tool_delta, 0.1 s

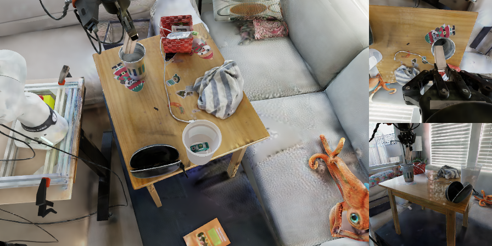R -168 610 630, 16 99 7, -41 0 91, 25. Camera 838, 0 89 45, 100 0 0

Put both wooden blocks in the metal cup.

R507526504502479506485
